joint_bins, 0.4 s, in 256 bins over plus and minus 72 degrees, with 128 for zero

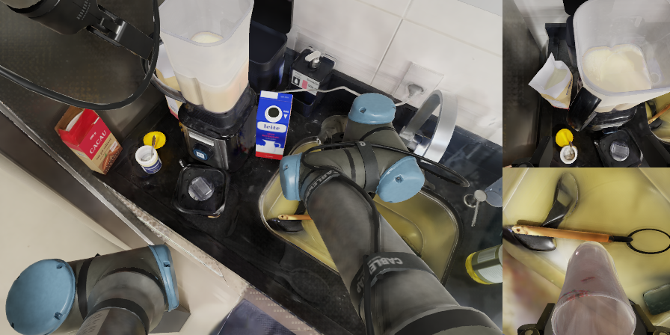R joints -49 -119 -99 -67 91 1, 492 -44 176, -19 -16 -97, 64 -76 0, 72. L joints -45 -54 -111 -85 71 41, 374 363 581, 48 0 -88, 0 -100 0, 88. Camera 146 -5 939, 37 24 -89, 55 -84 0

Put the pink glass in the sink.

129 130 113 139 123 111 93 128 128 128 128 128 128 255
